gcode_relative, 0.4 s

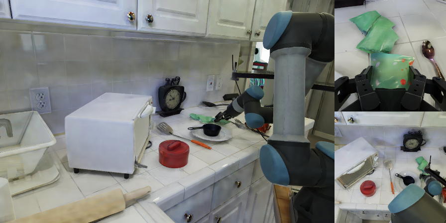R 419 -450 36, 56 -41 -72, -60 -80 0, 61. Camera 241 742 441, 38 -88 -30, -91 -41 5

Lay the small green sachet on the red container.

G91 G1 X0.0 Y-0.2 Z20.2 A0.0 B0.0 C0.0 S51.0
